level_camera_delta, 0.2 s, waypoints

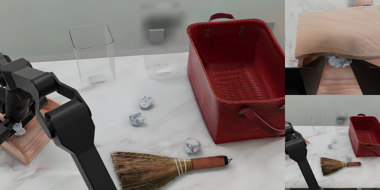R -355 739 671, -30 95 12, 49 4 87, 48. Camera 762, 0 67 74, 100 0 0

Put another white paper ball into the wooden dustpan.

R500499501500500500499
